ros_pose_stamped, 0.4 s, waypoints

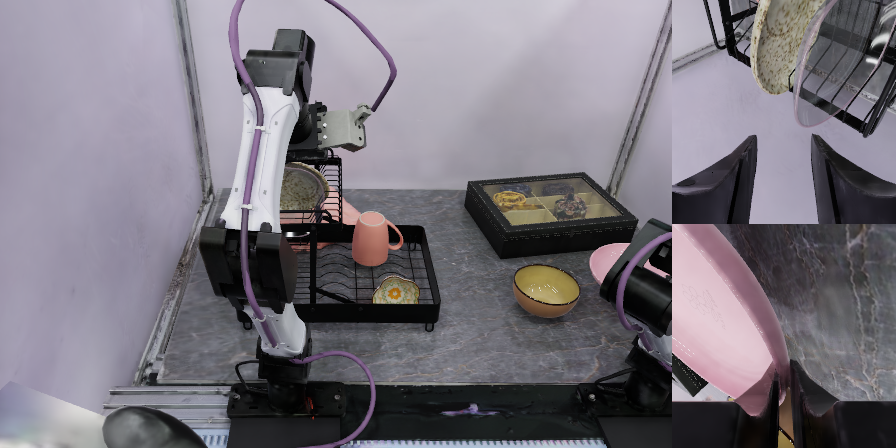R 177 -392 72, 57 -11 -81, -80 13 -58, 7. L 219 316 381, 66 -6 -75, -75 -3 -66, 35. Camera -625 226 790, 83 -1 -55, 0 -100 0
right_pose: {position: {x: 0.1775, y: -0.3924, z: 0.0722}, orientation: {x: -0.614, y: 0.728, z: -0.238, w: 0.191}}
right_gripper: {position: 0.0068}
left_pose: {position: {x: 0.2186, y: 0.3156, z: 0.3807}, orientation: {x: -0.663, y: 0.661, z: -0.271, w: 0.225}}
left_gripper: {position: 0.0347}

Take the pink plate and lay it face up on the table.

right_pose: {position: {x: 0.1729, y: -0.3933, z: 0.0636}, orientation: {x: -0.614, y: 0.733, z: -0.222, w: 0.190}}
right_gripper: {position: 0.0000}
left_pose: {position: {x: 0.2220, y: 0.3180, z: 0.3739}, orientation: {x: -0.656, y: 0.673, z: -0.255, w: 0.228}}
left_gripper: {position: 0.0341}
